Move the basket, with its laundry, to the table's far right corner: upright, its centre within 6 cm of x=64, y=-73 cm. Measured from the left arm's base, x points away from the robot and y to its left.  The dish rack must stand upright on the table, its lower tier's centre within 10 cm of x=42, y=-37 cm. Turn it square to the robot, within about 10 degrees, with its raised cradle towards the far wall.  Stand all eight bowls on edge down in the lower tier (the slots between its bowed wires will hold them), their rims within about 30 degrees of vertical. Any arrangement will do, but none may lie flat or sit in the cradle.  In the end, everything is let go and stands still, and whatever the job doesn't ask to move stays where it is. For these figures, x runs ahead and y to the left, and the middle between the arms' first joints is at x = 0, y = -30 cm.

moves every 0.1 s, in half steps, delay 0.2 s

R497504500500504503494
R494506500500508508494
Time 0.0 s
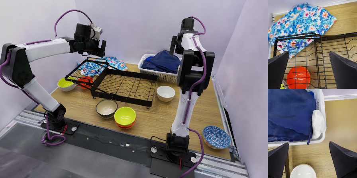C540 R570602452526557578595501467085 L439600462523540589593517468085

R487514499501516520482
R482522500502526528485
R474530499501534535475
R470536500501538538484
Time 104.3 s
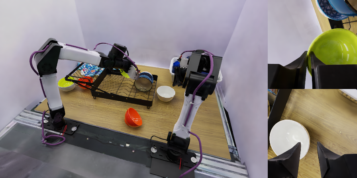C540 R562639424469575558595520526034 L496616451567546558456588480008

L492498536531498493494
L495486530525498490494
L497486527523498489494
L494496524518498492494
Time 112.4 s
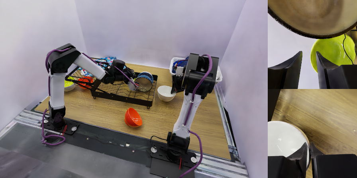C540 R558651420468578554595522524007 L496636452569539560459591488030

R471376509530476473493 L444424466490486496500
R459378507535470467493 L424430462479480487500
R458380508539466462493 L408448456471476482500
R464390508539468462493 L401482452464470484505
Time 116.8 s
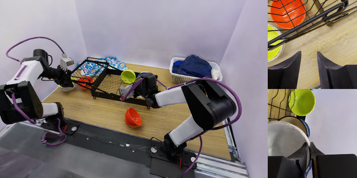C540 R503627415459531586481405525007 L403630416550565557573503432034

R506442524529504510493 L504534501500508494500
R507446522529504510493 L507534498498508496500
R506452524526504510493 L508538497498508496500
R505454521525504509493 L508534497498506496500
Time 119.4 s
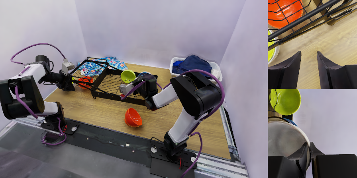C540 R504622421461513591487401508007 L404638417554564554571499430034

R511524521507498507493
R511518523507498507493
R511514518506500505493
R503510511506498505493
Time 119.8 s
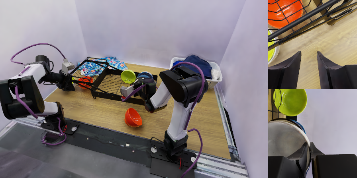C540 R505629425461511591489401507007 L404638417554564554571499430034

R492504500506494505493
R486510495504492504493
R485512490502492504493
R484516485499494501493
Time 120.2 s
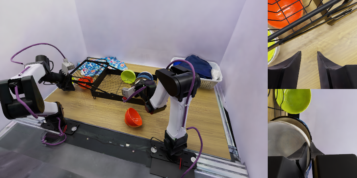C540 R506633427462510592489401506007 L403638417554564554571500430034

R486520480494494500493
R489524474492496500493
R490528467489496501493
R492526464486496501493
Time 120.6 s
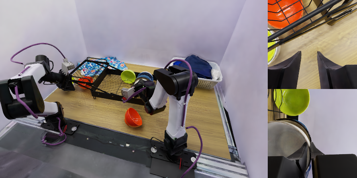C540 R505633426461508592490401504007 L403638417554564554571500430034

R492524466486496501493
R494520471483496504493
R496518478480496504493
R502514486482500505493
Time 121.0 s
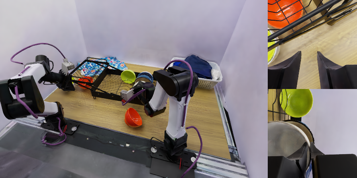C540 R504634423460511591489401507007 L404638417554564554571500430034

R508512491482500505493
R511510497485502505493
R510506498488502505493
R506504503488500505493
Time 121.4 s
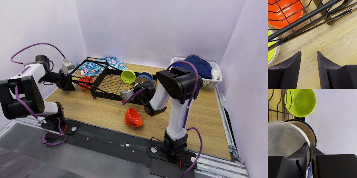C540 R504635422460515590490401512007 L404638417554564554571500430034

R504502504489500506493
R504502504489500506493
R503500503492500506493
R501498501493498505493
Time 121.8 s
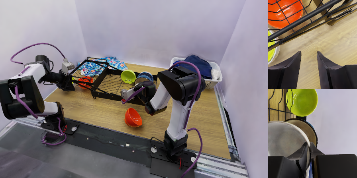C540 R505635422461517590491402515007 L404638417554564554571500430034

R501498499495498506493
R501498499496498504493
hold
hold
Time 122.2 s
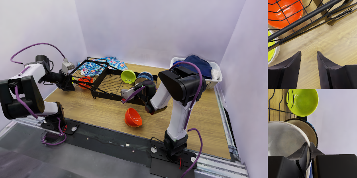C540 R505636422460519590492402517007 L404638417554564554571500430034

hold
hold
hold
hold
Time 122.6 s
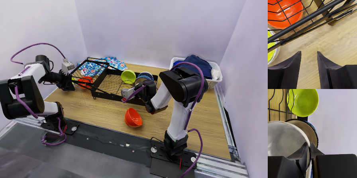C540 R505636422460519590493402518007 L404638417554564554571500430034

R499498501500500500523
R499498501500500500523
R499500501500500500521
R499508501
R500518500
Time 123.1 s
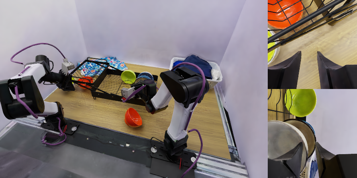C540 R505634422460517590494402516028 L404638417554564554571500430034

R500518500
R500518500
R496516486
R493514472
R485510444
R483508417
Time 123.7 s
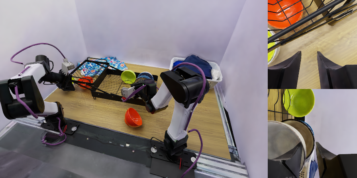C540 R505633422460517590494401516029 L404638417554564554571500430034

R490508424
R502490440494506497500
R506470457494506497500
R509468460484504497500
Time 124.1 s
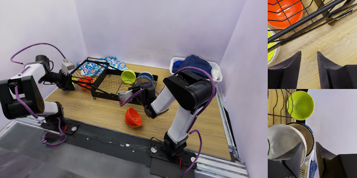C540 R501631414457516589494401515029 L404638417554564554571500430034

R508472461476498494500
R510502468458494492500
R505528470444488490500
R504558466433482491505
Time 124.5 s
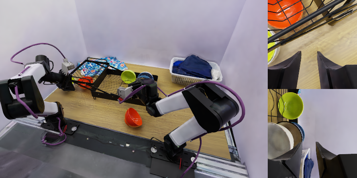C540 R501620409457514589498401514029 L404638417554564554571500430034

R506578463427478489505
R505584456424476492505
R500578452426474493500
R496568448428474497500
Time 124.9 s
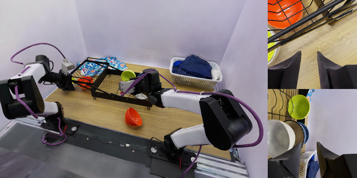C540 R502619408452533581495406535033 L404638417554564554571500430034

R496564448429472498500
R497568444428472497500
R498568442428472497500
R496560438429470498500
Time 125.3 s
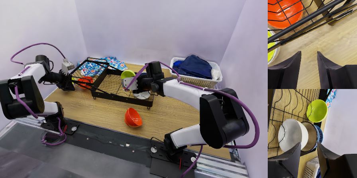C540 R503623405446553565491419558034 L404638417554564554571500430034

R496554435431470500500
R496550432432468501500
R496548429432468501500
R497546428431468503500
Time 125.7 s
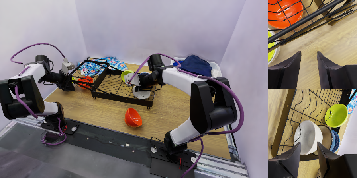C540 R504628403441568543486439578034 L404638417554564554571500430034

R497542425431468503500
R498536424431470505500
R500532419431470505500
R498526418430470507500
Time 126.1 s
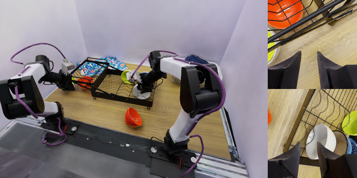C540 R504632400438576517478461590034 L404638417554564554571500430034

R498522415430470507500
R495522412431472508500
R492522410431474508500
R485518414444480509500
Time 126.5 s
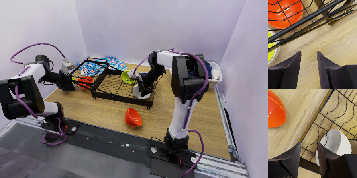C540 R504637397437577491468485594034 L404638417554564554571500430034

R481514422455486508500
R478506429466490508500
R478504438472492507500
R478508438472492507500
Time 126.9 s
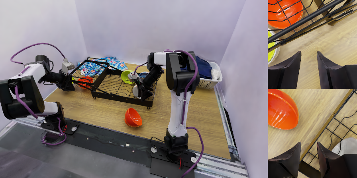C540 R504641392438573473462502593034 L404638417554564554571500430034

R481512437473494506500
R481516437473494506500
R481518437475496504500
R481514443476496506500
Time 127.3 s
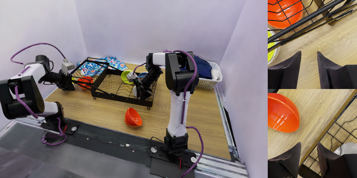C540 R502641391437572471460502592034 L404638417554564554571500430034

R486510447478498504500
R490506448478498504500
R493504448476498503500
R493504448476498503500
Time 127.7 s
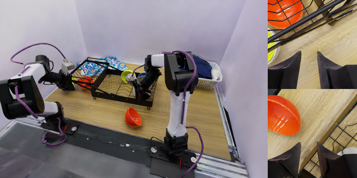C540 R500643390437572470459502591034 L404638417554564554571500430034

R493502448476498503500
R496502451477498501500
R498500460480500501500
R501498474487500499500
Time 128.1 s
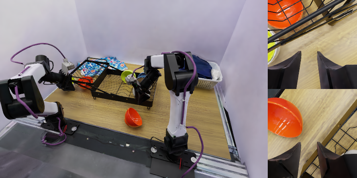C540 R500644388436570467459505591034 L404638417554564554571500430034

R502498486493500499500
R503500494
hold
hold
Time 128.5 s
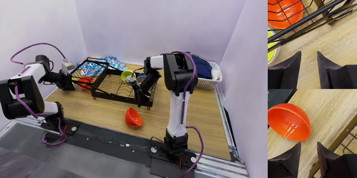C540 R499643383436567463459511590034 L404638417554564554571500430034

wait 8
R494508500
R487514496500498503500
R477526493
R468532490
R463534491
